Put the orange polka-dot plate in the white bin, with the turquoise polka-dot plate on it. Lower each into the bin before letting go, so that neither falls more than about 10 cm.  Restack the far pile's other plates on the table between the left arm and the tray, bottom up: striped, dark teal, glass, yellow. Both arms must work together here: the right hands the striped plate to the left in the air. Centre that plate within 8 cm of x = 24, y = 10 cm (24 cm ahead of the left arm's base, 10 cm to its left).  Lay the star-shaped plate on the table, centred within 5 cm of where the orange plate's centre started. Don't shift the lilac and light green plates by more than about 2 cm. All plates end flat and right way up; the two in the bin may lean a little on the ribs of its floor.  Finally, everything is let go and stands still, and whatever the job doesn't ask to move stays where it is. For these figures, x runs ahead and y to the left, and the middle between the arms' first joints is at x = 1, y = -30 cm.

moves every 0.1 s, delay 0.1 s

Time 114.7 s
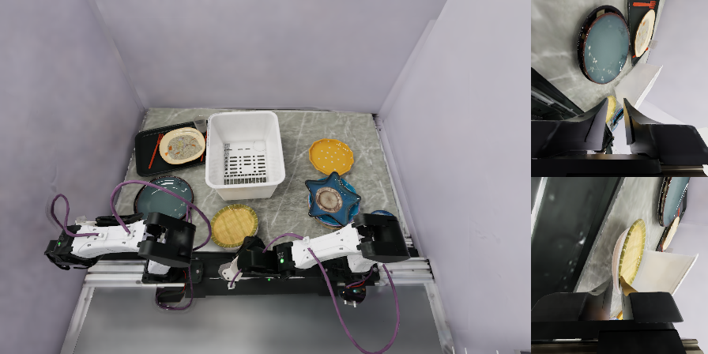C560 R490723318444571543454430555015 L406699331506563578506422562032

R501502499
R501502499
R501502499
R501502500
R501502500
R501502500
R498498499500498500490
R494494498501496501490
R484486497502491503490
R474477495503487505490
R461471494504482507490
R453468493504479509490
R456473494503480509490
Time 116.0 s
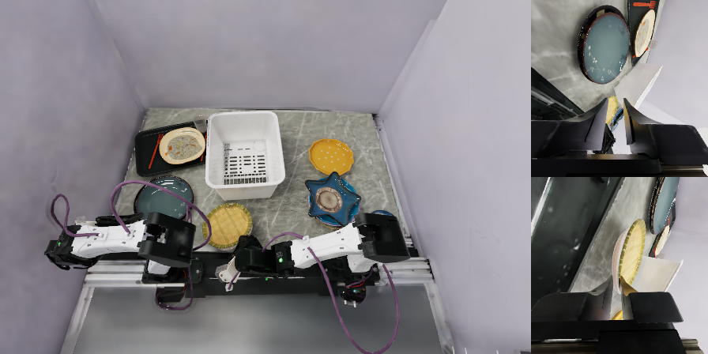C560 R485718317438568540452427549015 L406699331506563578506422562032

R454483500503481508490
R452493504504480506490
R455498505503482505490
R456498512503483506490
R455496516502483507490
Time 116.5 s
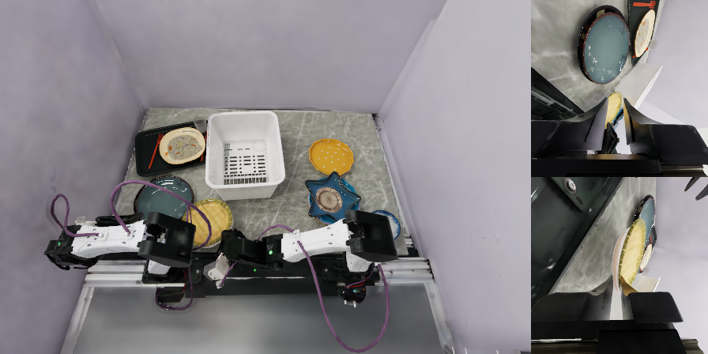C560 R471714320429562532449423538014 L406699331506563578506422562032

R454494520502484509490
R455493525501486508490
R457493526501487508490
R458492527501488507490
R456490527500489507490
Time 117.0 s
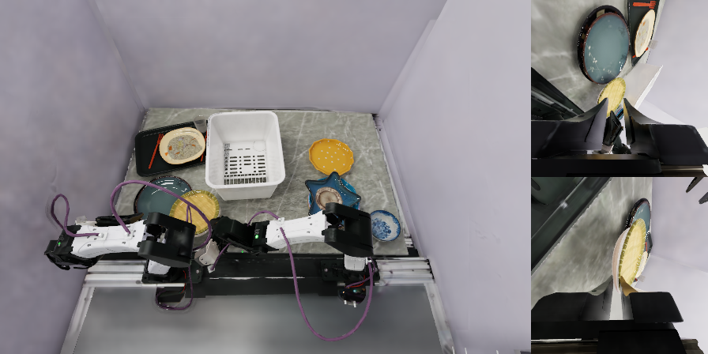C560 R459717332425561528448421533014 L406699331506563578506422562032

R455490526500489507490
R456490525500490506490
R455491520500490505490
R454494517499491503490
R454496514499491502490
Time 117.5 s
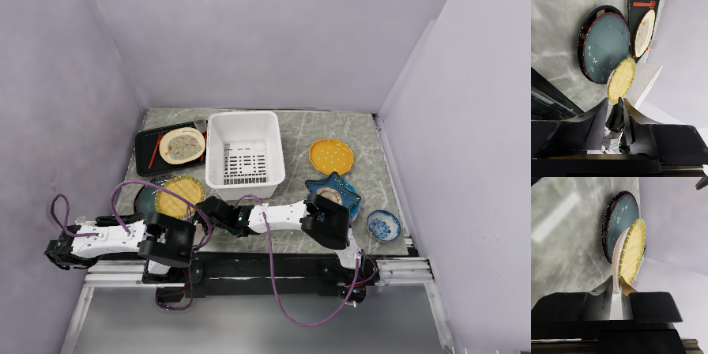C560 R445715345422556527452418531014 L406699331506563578506422562032

R454499510499491501490
R459502506499492500490
R464504503498492500490
R477504499498492500490
R482507496498492500490
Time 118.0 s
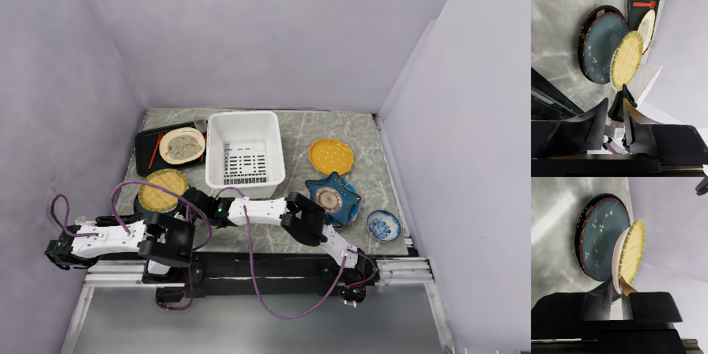C560 R429715351421555527452417530014 L406699331506563578506422562032

R485508496498493501490
R482507496499493502490
R483505496499493502490
R487504495499493502490
R489502494499493503490
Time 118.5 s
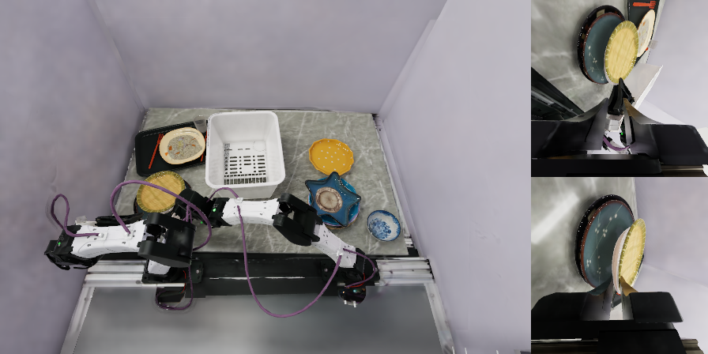C560 R426720352422558526450419530014 L406699331506563578506422562032

R491501494499493504490
R490501493499493504490
R490500493499493504490
R491501494499493504490
R490501494499493505490
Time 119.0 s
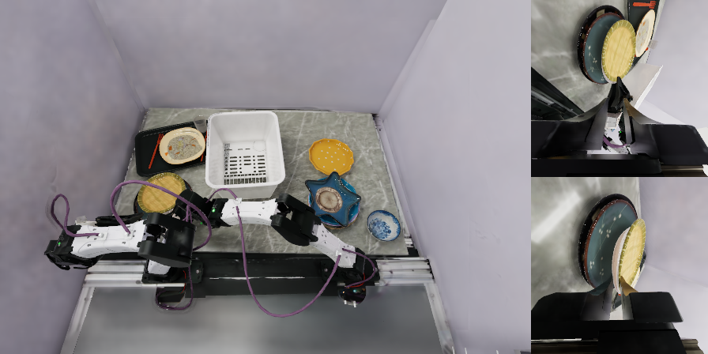C560 R426723352423559525449420531014 L406699331506563578506422562032

R490499494500493505490
R490498494500493505490
R490497493500493505490
R491497493499493505490
R491497493499493505490
R491497493499493505490
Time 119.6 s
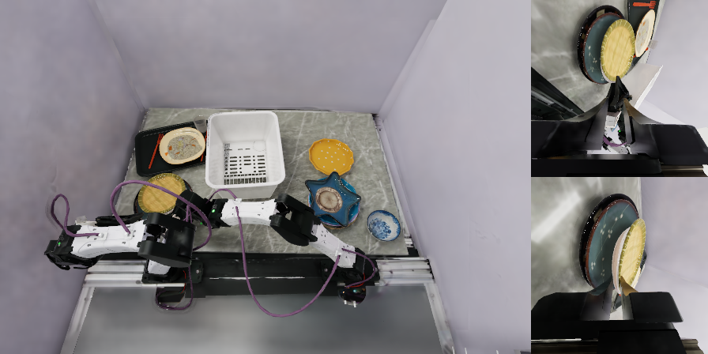C560 R426723352423559525449420530014 L406699331506563578506422562032

R492497494499494504490
R495499495499495503490
R498502497499497501490
R500504499
R502505501
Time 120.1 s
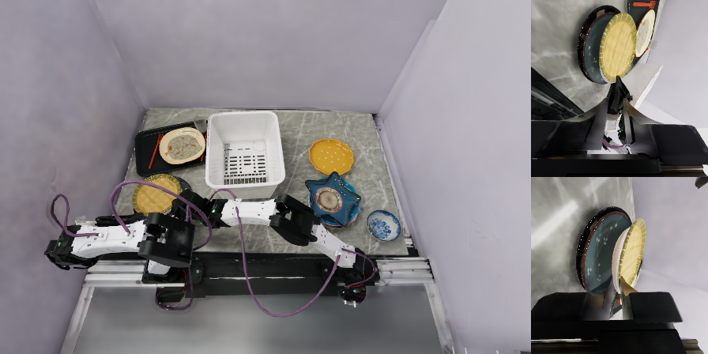C560 R423722350419555520451417528014 L406699331506563578506422562032

R502503502
R502502502
R502501502
hold
hold
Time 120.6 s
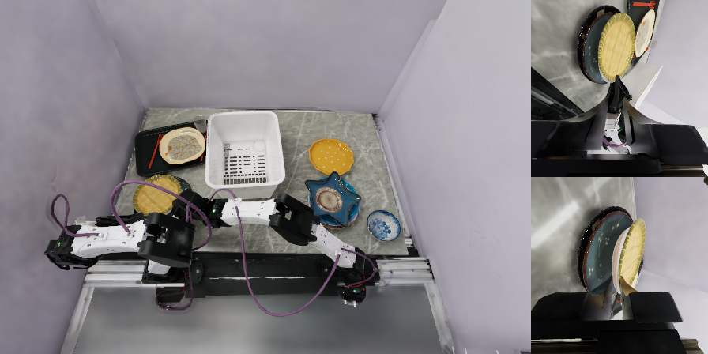C560 R423723351419555520451418528014 L406699331506563578506422562032

hold
R501502500
R500504501
R499509501
R498513502
R497517503
R497517504
R498515503
R499516502
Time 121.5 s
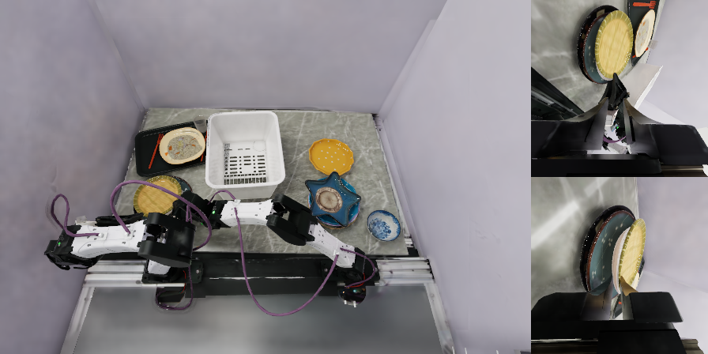C560 R422726351419554520451417528014 L406699331506563578506422562032

R501514501499500498509
R501513501
R502511501499500497514
R502509501499500497510
R503509500498500496513
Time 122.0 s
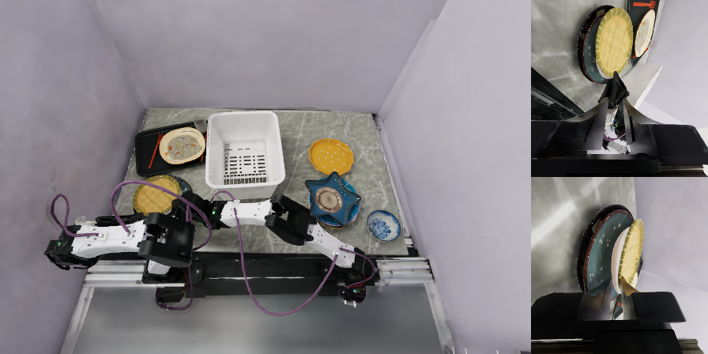C560 R421725352417552521454415527021 L406699331506563578506422562032

R505511499498500495505
R507510498498500495500
R510508497497500495500
R514504494497501495500
R519501493497501494500
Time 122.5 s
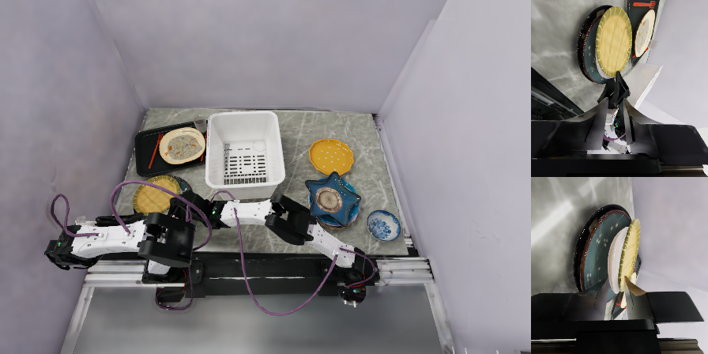C560 R421725352417551521455415526030 L406699331506563578506422562032

R525493489496502495500
R528479487495503497500
R535469484492507499500
R540469482488510499500
R533484484488509497500
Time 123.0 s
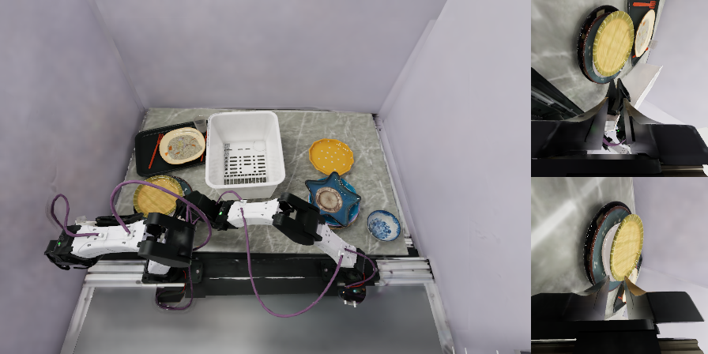C560 R429720350417552522455415529030 L406699331506563578506422562032

R538496484485512496500
R543506481482515495500
R543515480482514493500
R545509481481515495505
R547504483480517496505
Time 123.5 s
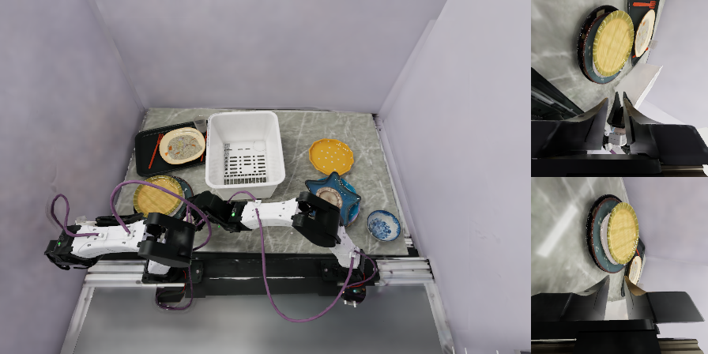C560 R440713347418551527463418544031 L406699331506563578506422562032

R544508486482515495500
R547509487481517496500
R550512486480518495500
R546519486482515493500
R549517487481516494505
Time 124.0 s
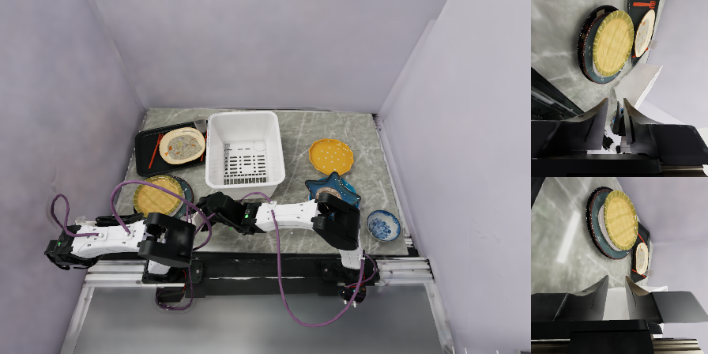C560 R452708345420551532476425561035 L406699331506563578506422562032

R552516488479518495505
R548521488482515493500
R551519490481516494500
R554519491480518495500
R549524492482515493500
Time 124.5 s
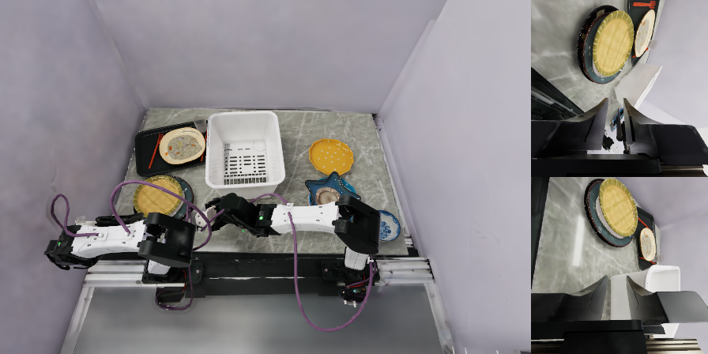C560 R463705343422552536491434575039 L406699331506563578506422562032

R551522495482517493500
R548521496482516494500
R550525496482516493500
R543526495485513491500
R538525495486512491500
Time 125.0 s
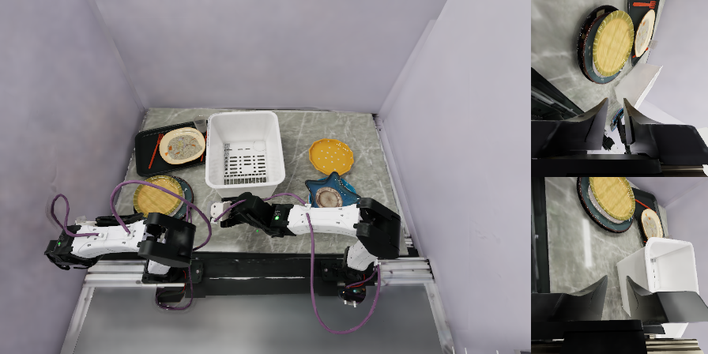C560 R475704343425553540506446584039 L406699331506563578506422562032

R535526494487510491500
R537528494487510490500
R536526495488509490500
R533524495489509491500
R532525494490508490500
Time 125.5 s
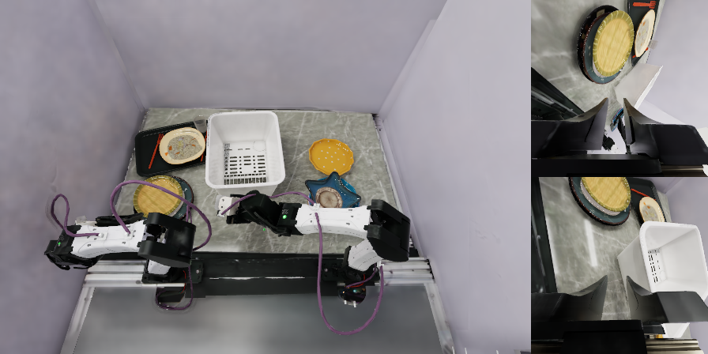C560 R480703344427554542515453587039 L406699331506563578506422562032

R532527494490508490500
R532527494490507490500
R530526494490507490500
R526526494491505489500
R523525493492504489500
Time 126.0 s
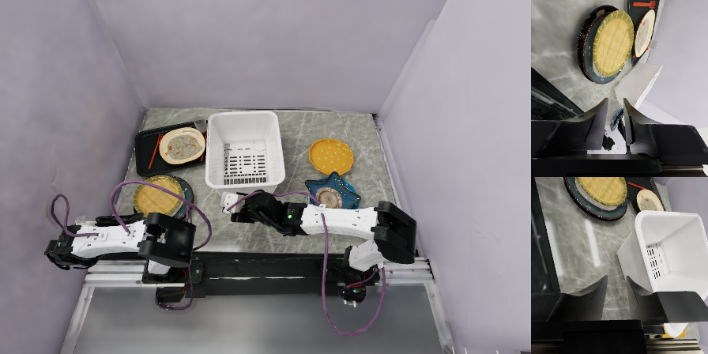C560 R484703344428554543520457588039 L406699331506563578506422562032

R521526493493503488500
R521526493493503489500
R521525493493503489500
R520524494494503489500
R517520495495502490500
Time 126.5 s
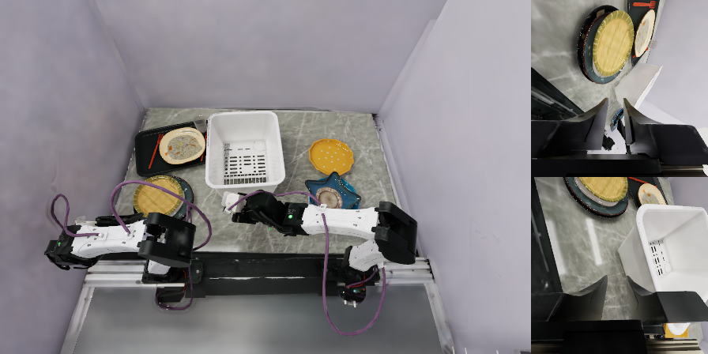C560 R486705344430557543520459589039 L406699331506563578506422562032

R514515496497502492500
R510511497498501494500
R507507498499500496500
R503503499
hold
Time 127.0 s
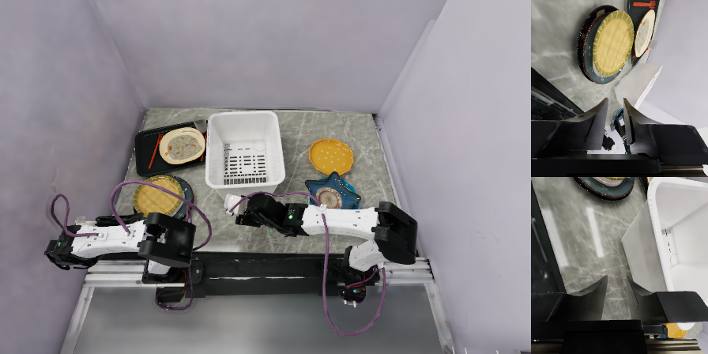C560 R490710342436564542519461590039 L406699331506563578506422562032

R498498500
R498498500
R498498500
R498498500
R498498500
R498498500
R498498500
R498499500
R498498500
R513498502496506503500
R528497504492512505500
R528498503492512505500
R535500503488515505500
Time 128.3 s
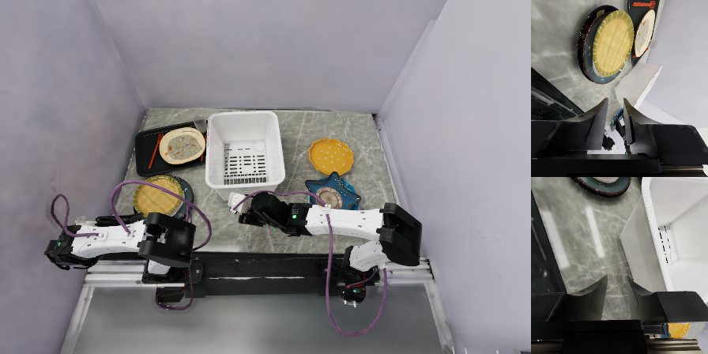C560 R494708344436563544524463590039 L406699331506563578506422562032

R537504502486517505500
R533510500486514502500
R537510501485515503500
R538509500484516505500
R532512499486513503500
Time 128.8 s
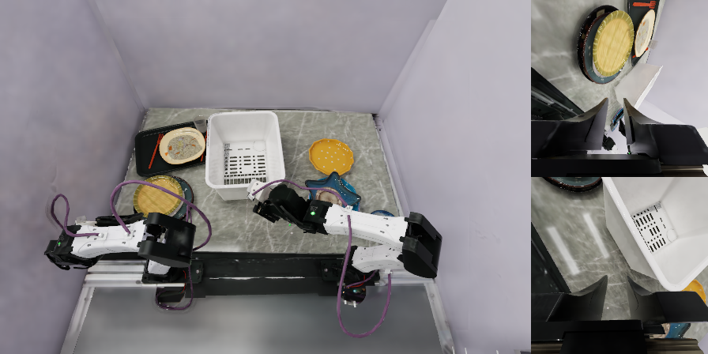C560 R506705347439563549543474586039 L406699331506563578506422562032

R536511500485515504500
R536509500484515505500
R530512499486513503500
R534510500485514504500
R534510500484515506500
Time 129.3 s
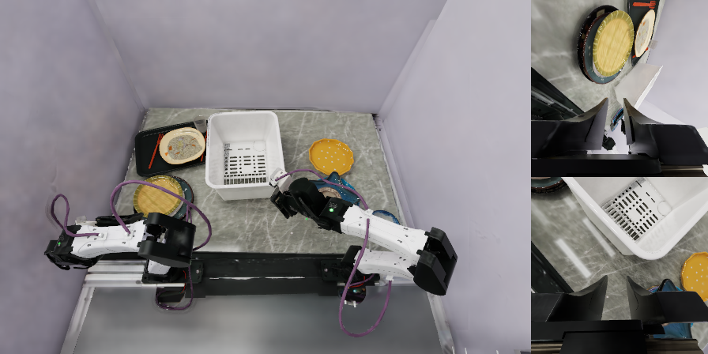C560 R519704351444564553561488578039 L406699331506563578506422562032

R529513498485512504500
R534512501485514505500
R533511500484514506500
R526512498485511505500
R531511501485513506500
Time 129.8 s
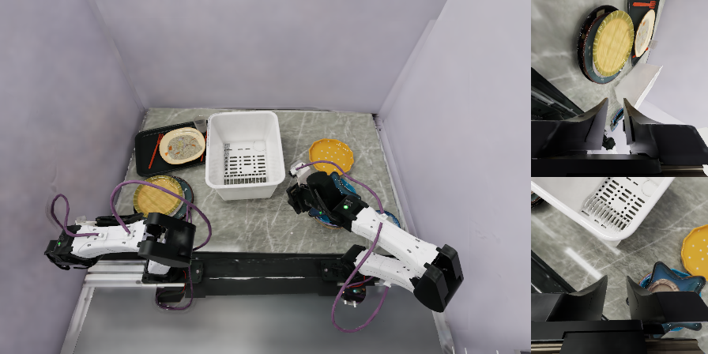C560 R533704355450565557576502565039 L406699331506563578506422562032

R530511500484513507500
R524511498486510506500
R528510501485513507500
R528508501485512509500
R521508500487510508500
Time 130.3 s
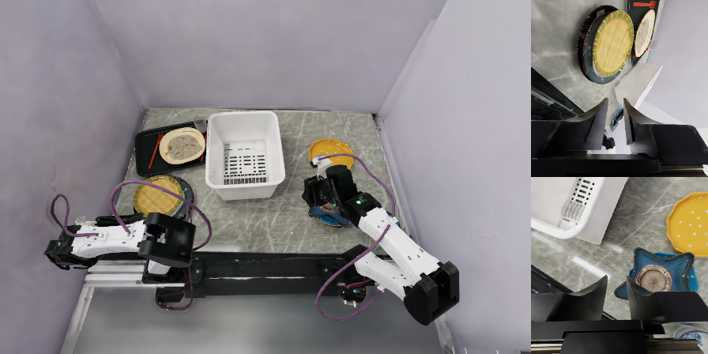C560 R545704359456568559586514549039 L406699331506563578506422562032

R526505505487512509500
R524503506487512511500
R517502505488509510500
R522500510489512511500
R521497511489512512500
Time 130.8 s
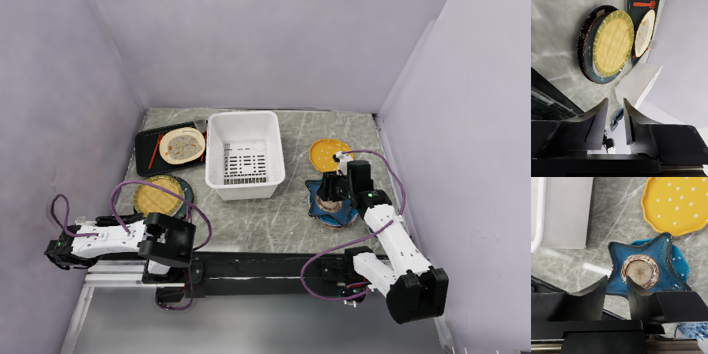C560 R559707363462571559593526527039 L406699331506563578506422562032

R515496509491510511500
R522497513491513512500
R521498514490513513500
R515498512492510512500
R521498516491513512500
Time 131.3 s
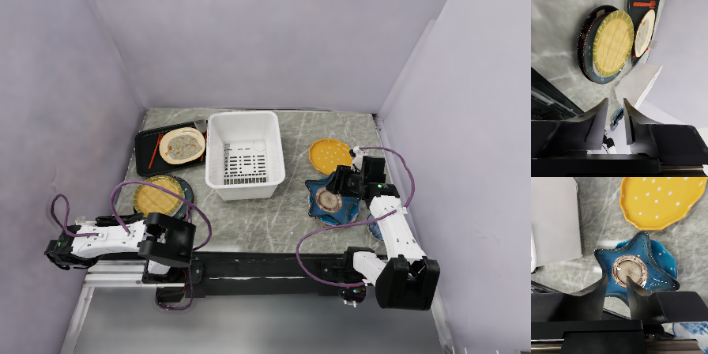C560 R570707368466573560593537507039 L406699331506563578506422562032

R520499517492514513500
R515497515493511512500
R521500518492514513500
R521500520493515514500
R527502526492518516500
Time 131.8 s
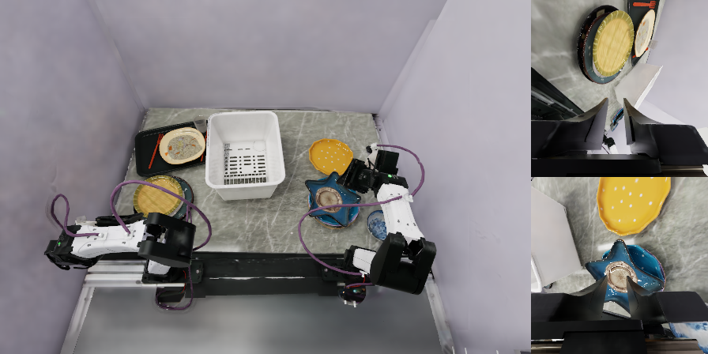C560 R580708374470575560588545487039 L406699331506563578506422562032

R531506529492521516500
R529508531493521516500
R527510533495522516500
R526514534495523516500
R523517533496522515500
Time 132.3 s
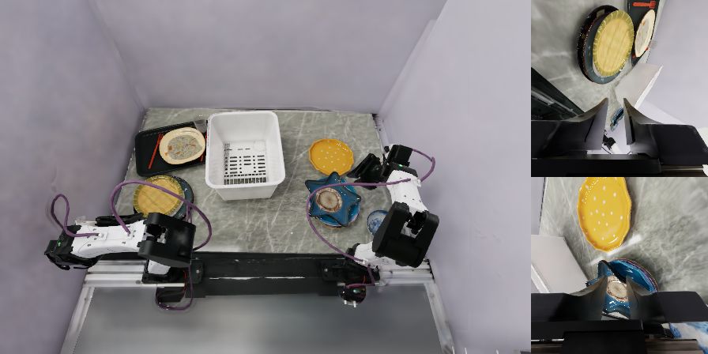C560 R593713382475577558573554459039 L406699331506563578506422562032

R516513527498517512500
R512512524499514509500
R510511522500512507500
R509513521500510506500
R508514517499509505500
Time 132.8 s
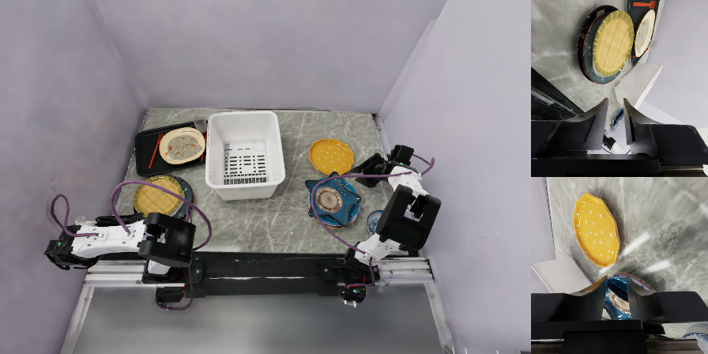C560 R598720389477577559558560444039 L406699331506563578506422562032

R506512514499507504500
R504510512500506503500
R503511511500504503500
R501513509499504503500
R500514507498503503500
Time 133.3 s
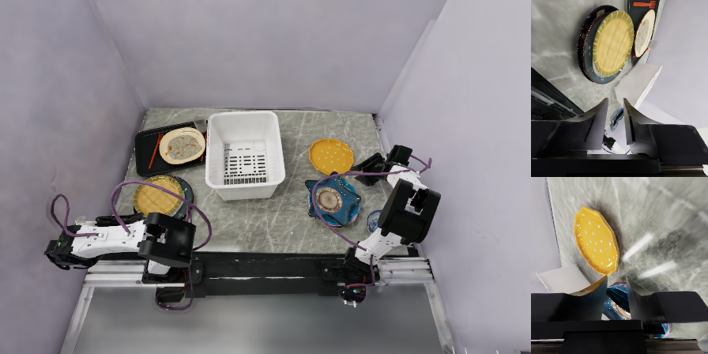C560 R600722393479576561552562441039 L406699331506563578506422562032

R498514505498502503500
R496514504498501502500
R496513503498501502500
R496512501498501502500
R496512500497501502500
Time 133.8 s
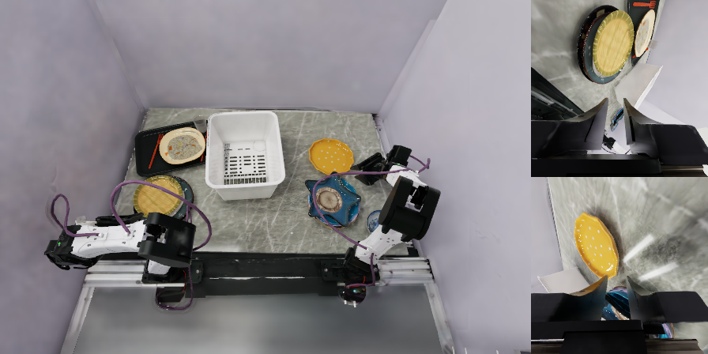C560 R601724395480575563551562441039 L406699331506563578506422562032

R495512499497501503500
R495511499497500503500
R495511499497500503500
R495510498497500502500
R495506498
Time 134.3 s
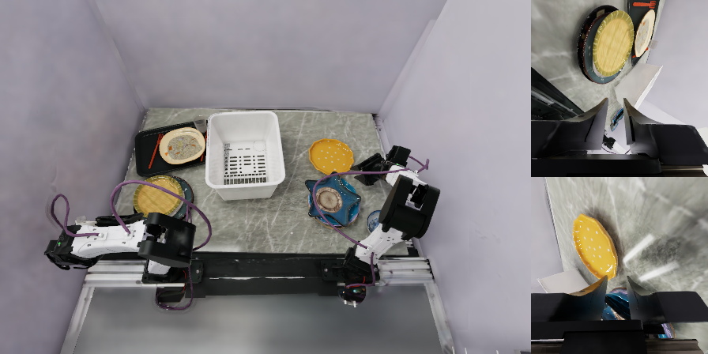C560 R601726395480576562550562440039 L406699331506563578506422562032

R497502499
hold
hold
hold
hold
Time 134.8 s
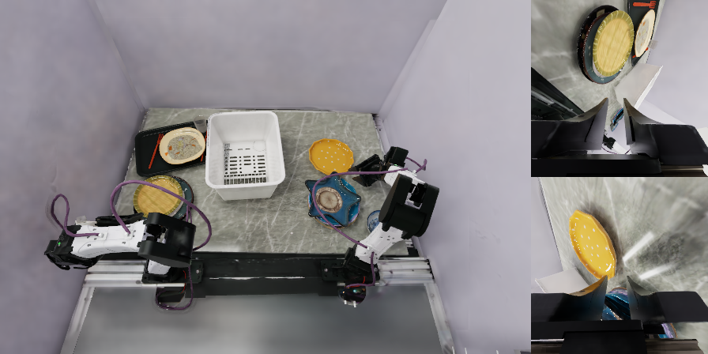C560 R600727395479577561550562439039 L406699331506563578506422562032

hold
R501500501
R500501503
R499504507
R499506511502500500500
R498508515
R498507518503500500500
R498506519504500500500
R498505519504500499500
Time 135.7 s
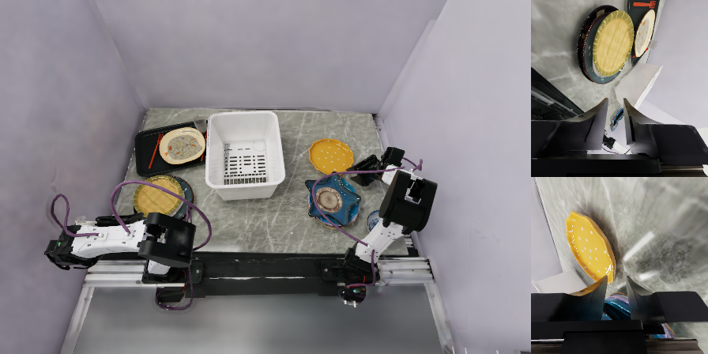C560 R599731397478577561549562439039 L406699331506563578506422562032

R498503519504500499500
R497502518504500499500
R496501518503500499500
R496500518503501499500
R497498517503501499500
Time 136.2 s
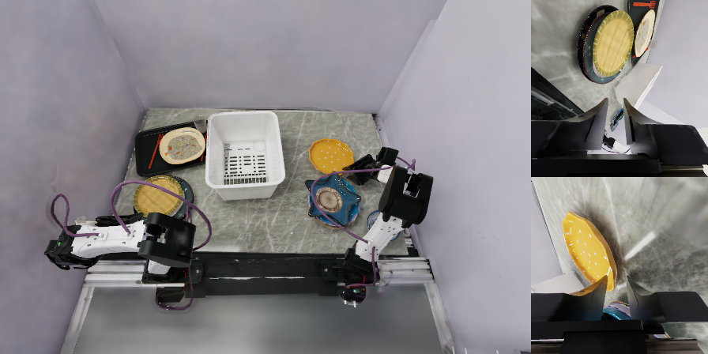C560 R597735400478576561549563440039 L406699331506563578506422562032

R498498516503501498500
R500498513
R501498510
R501498508
R502498507
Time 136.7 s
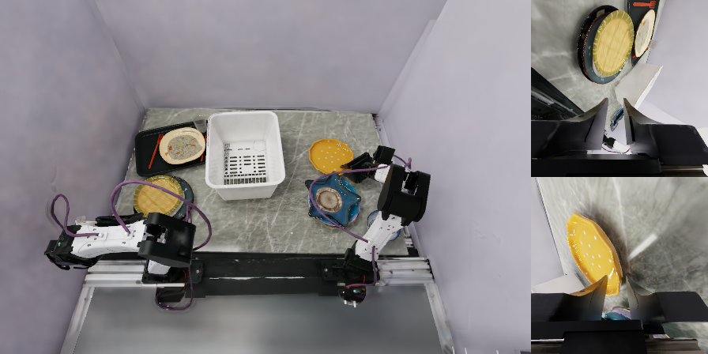C560 R595735403478574563549564441039 L406699331506563578506422562032

R502499506
R502499506
R503500504500500499480
R503501501500500500480
R503502499500500500473
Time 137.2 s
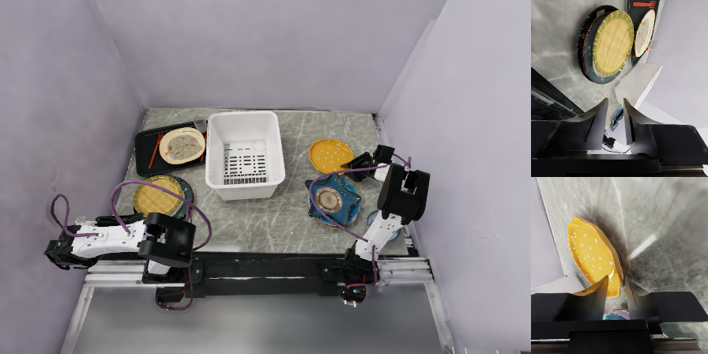C560 R596735404479575563549564441028 L406699331506563578506422562032

R503500499501499500487
R502497500501499500489
R500494500
R499487502502498500492
R497481504502498500492
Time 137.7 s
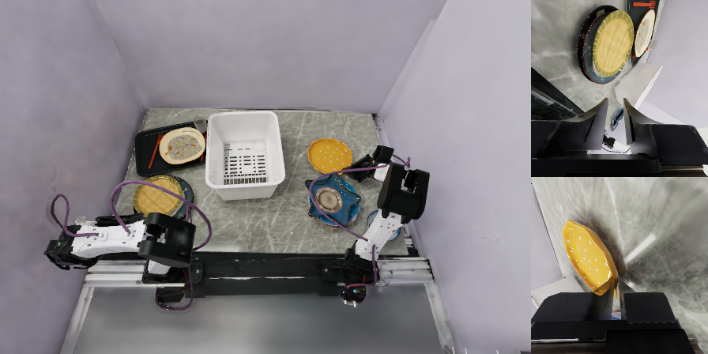C560 R596737404480576562549563439009 L406699331506563578506422562032

R495471506502498500492
R494461509
R491450512503499500492
R489441514505498500492
R490440515507499501492
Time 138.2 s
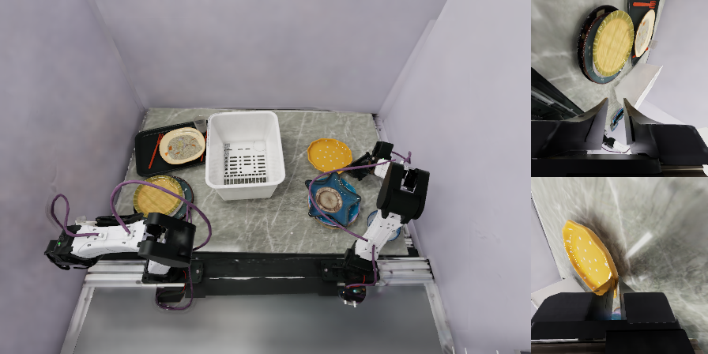C560 R595734404481580557550558436009 L406699331506563578506422562032

R492441516510499502492
R494449514510500503492
R496457512510500503492
R496462511510499503492
R496462512511499502492
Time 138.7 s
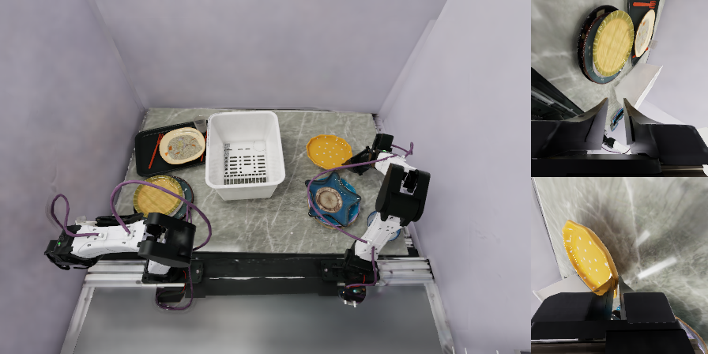C560 R594728405481581555550556434009 L406699331506563578506422562032

R496461514512499502492
R496461515513499502492
R496462515512498502492
R496469513511498502492
R496480510508498502492
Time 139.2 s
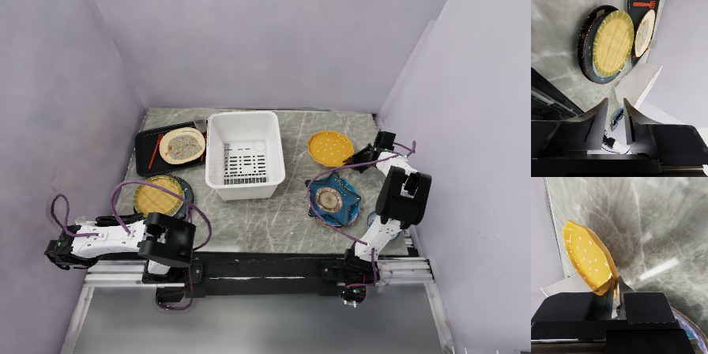C560 R594722407482578559550559437009 L406699331506563578506422562032

R496494504503498502492
R498503501
R499506500
R500506500
R501506500
